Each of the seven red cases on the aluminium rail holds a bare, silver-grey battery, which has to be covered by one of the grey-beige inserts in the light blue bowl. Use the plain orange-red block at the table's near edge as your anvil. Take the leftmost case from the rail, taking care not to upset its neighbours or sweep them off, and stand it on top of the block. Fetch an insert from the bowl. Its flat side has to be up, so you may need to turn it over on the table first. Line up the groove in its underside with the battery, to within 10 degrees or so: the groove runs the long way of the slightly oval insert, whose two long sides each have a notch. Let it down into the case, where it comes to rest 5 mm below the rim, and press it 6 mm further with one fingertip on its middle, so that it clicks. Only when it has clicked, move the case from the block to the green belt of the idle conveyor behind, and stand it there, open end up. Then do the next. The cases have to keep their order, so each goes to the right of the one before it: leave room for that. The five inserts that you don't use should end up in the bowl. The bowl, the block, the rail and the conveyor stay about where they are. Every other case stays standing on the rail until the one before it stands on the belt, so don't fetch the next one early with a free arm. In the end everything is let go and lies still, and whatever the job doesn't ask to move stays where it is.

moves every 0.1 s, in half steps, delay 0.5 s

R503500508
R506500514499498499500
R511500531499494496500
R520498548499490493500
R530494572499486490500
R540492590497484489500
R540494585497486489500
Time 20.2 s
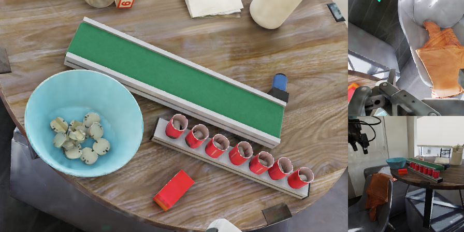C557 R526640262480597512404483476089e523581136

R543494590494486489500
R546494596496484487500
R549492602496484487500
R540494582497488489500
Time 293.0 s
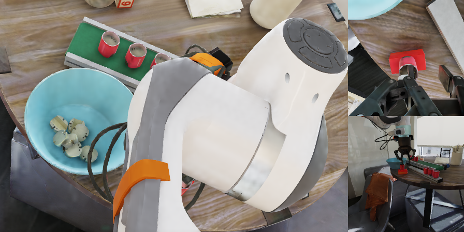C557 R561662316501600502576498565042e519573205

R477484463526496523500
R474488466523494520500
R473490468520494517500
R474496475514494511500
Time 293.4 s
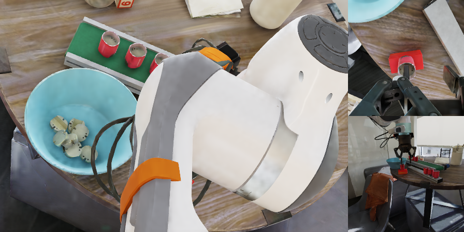C557 R561659317496600506577499564054e520572202

R476502482510494507500
R479506487507494504500
R482506493506494503500
R482502496506494503500
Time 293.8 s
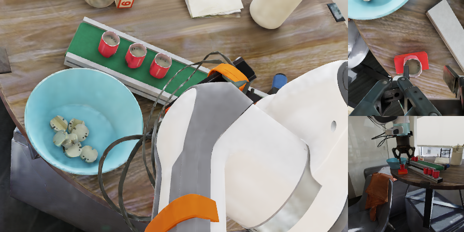C557 R560660314487598515577500563054e521571196

R483500497504494501500
R482500499504494501500
R483498500503494503500
R482498502503494503500
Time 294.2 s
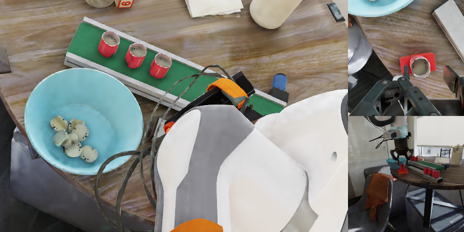C557 R559663312485597518577500563054e522570193

R486494503504494501500
R487492504503494500500
R487490501503494500500
R487488501503494500500
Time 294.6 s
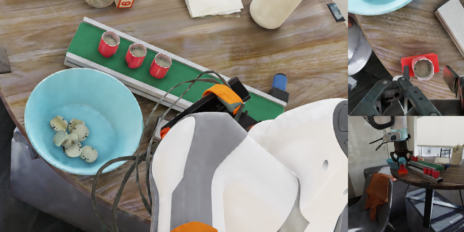C557 R558665312485597519577500563054e522570193

R487488501503494500500
R487488501503494500500
R489488500
R492488500
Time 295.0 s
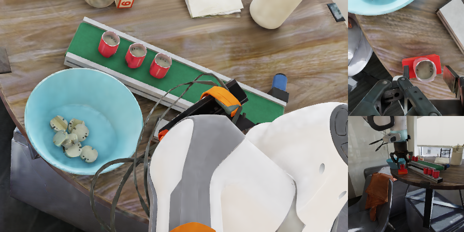C557 R558666312484597519577500563054e522570193

R496490499
R497492497
R499496496
R499500496
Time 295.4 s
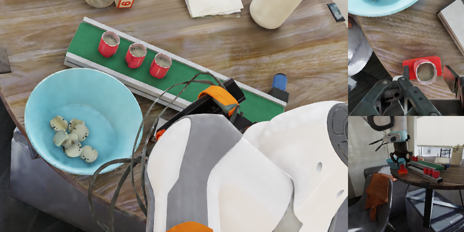C557 R557666312484597519576500565054e522570193

R499502496
R499504496
R500502497
hold
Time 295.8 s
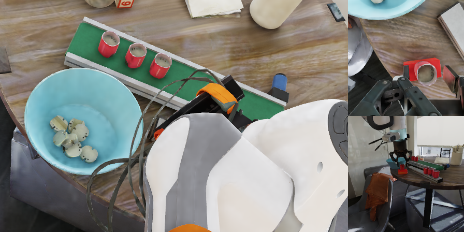C557 R556664313484597520576499565054e522570192

hold
hold
R501500499499500501460
R501500499499500501460
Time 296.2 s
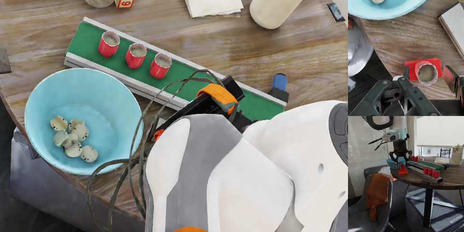C557 R556664312484597520576499565054e522570192

R501500499499500501460
R501500499500500500460
R501498501500500500469
R501498501500500500473
R501498501500500500473
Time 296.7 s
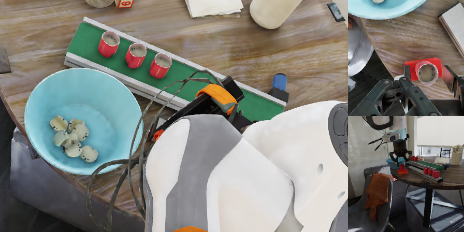C557 R556664312484597520576499566041e522570192

R501498501500500500473
hold
hold
hold
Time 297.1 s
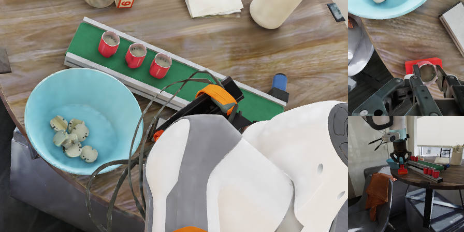C557 R556664312483597520576500566028e522570192

hold
R501492501
R501484501
R501470504
R501458510
R503452534500498500490
R506450557
R506460582499496499490
R508474600497494497490
R510488612496494496490
R513500617496494496490
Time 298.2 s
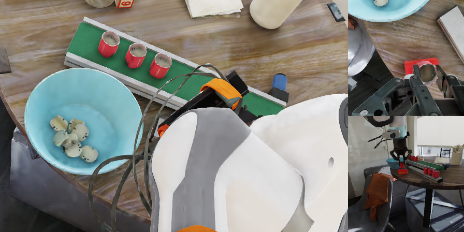C557 R556659313483596520575500566028e522570193

R516506620496496496490
R519508614496496496490
R520512616496496496490
R520516616496496496490
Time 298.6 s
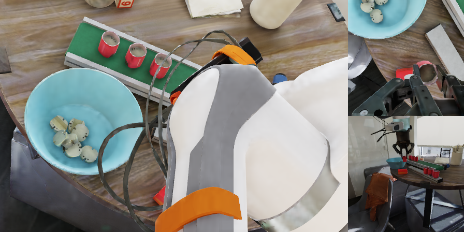C557 R556651323481596521573500568028e521572200

R519518595496496496490
R517524588496496496490
R517526579
R514522565
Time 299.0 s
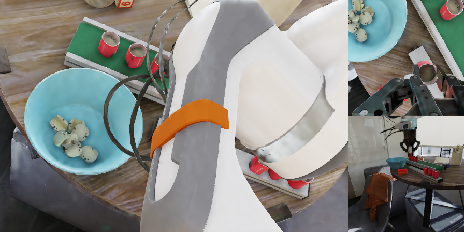C557 R556650337481596520572500570028e519577214

R514526556
R513528549
R510526541
R510528535
